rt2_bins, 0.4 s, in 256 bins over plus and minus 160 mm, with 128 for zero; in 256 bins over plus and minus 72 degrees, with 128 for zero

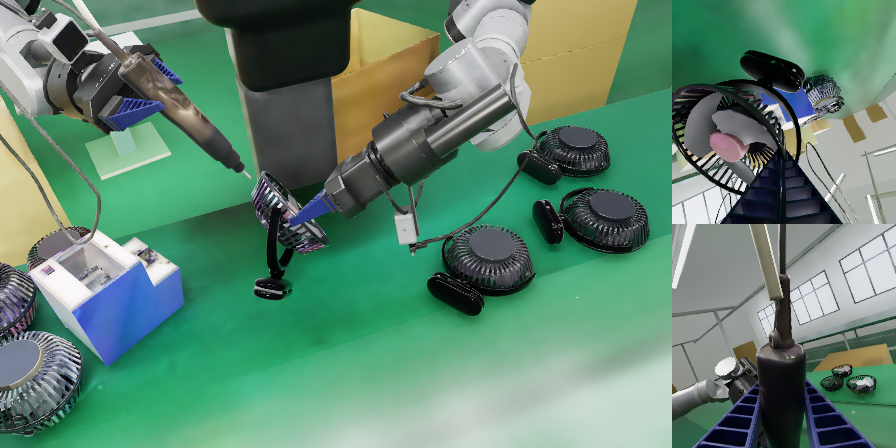R 340 -234 403, 80 51 33, 60 -72 -35, 37. L 400 -117 208, -17 -77 -61, 81 -46 36, 4. Camera 933 -214 700, -70 20 -68, 33 94 -6

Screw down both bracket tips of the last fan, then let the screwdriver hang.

0 128 128 128 128 128 128 255 132 137 118 129 151 148 255
